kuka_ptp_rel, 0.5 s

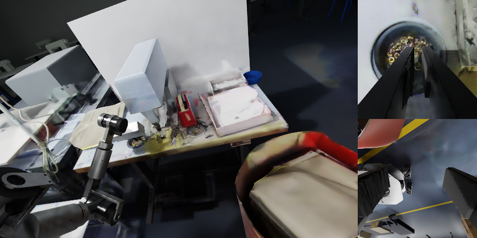R joints 147 -62 -57 -105 21 149 -1, 501 -442 17, -21 2 -98, 0 -100 -2, 72. L joints 30 68 -111 -95 3 99 -29, 714 638 26, 43 27 -86, 51 -86 -2, 10. Base. Head 30 44. Camera 329 20 590, 61 50 -62, 42 -86 -28

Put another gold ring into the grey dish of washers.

L: PTP_REL {A1 7.10, A2 10.98, A3 22.00, A4 -19.83, A5 19.30, A6 6.28, A7 0.19}
L: GRIP(4.3)
